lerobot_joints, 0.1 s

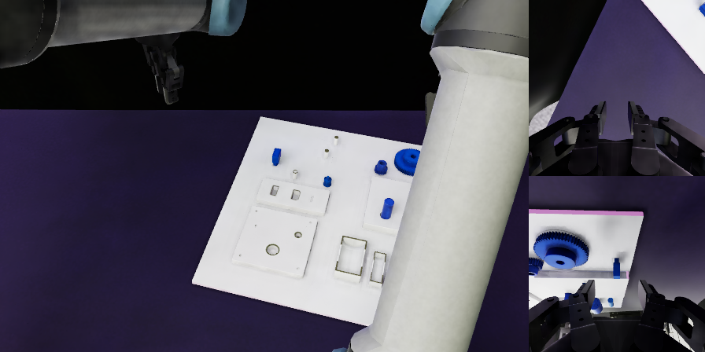R joints -201 -48 76 -72 -95 -5, 532 -333 63, -69 18 -70, -25 -97 0, 49. L joints -201 -67 95 -118 -90 40, 620 158 128, 0 0 -100, -87 -49 0, 26. Camera -115 -3 713, 67 0 -74, -1 -100 0
{"right_j1.pos": -201.1, "right_j2.pos": -48.1, "right_j3.pos": 75.6, "right_j4.pos": -72.2, "right_j5.pos": -94.7, "right_j6.pos": -4.5, "right_grip.pos": 58, "left_j1.pos": -201.0, "left_j2.pos": -66.9, "left_j3.pos": 95.2, "left_j4.pos": -118.4, "left_j5.pos": -89.8, "left_j6.pos": 39.9, "left_grip.pos": 31}

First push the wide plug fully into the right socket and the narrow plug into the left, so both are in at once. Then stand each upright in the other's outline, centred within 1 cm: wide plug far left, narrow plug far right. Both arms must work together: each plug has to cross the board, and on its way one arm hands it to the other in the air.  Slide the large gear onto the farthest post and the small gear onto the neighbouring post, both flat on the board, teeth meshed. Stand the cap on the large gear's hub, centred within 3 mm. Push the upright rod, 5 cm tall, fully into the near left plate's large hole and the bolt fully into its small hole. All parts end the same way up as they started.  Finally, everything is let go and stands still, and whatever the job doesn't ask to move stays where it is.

{"right_j1.pos": -201.0, "right_j2.pos": -49.3, "right_j3.pos": 74.4, "right_j4.pos": -70.3, "right_j5.pos": -94.6, "right_j6.pos": -4.5, "right_grip.pos": 58, "left_j1.pos": -201.0, "left_j2.pos": -66.9, "left_j3.pos": 95.2, "left_j4.pos": -118.4, "left_j5.pos": -89.8, "left_j6.pos": 39.9, "left_grip.pos": 31}
